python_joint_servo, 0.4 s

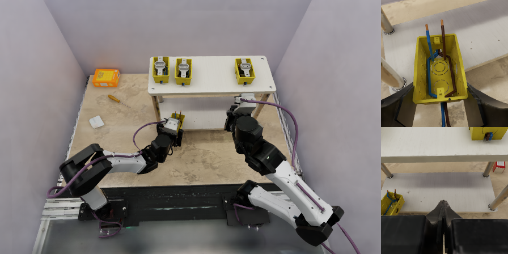R joints 39 43 56 -26 37 10, 262 -221 341, 98 1 -19, 0 -100 -4, 0. L joints -56 97 39 43 -34 -7, 317 -7 128, 91 -35 -22, -37 -93 -2, 61. Camera -166 -26 983, 50 -6 -87, -7 -100 3
right.servo_j([0.676, 0.757, 0.978, -0.445, 0.651, 0.179])
right.gripper.move(0.000)
left.servo_j([-0.985, 1.685, 0.686, 0.749, -0.602, -0.119])
left.gripper.move(0.061)

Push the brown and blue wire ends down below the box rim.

right.servo_j([0.857, 0.757, 0.812, -0.368, 0.870, 0.291])
left.servo_j([-0.918, 1.522, 0.573, 0.774, -0.273, -0.032])
left.gripper.move(0.019)
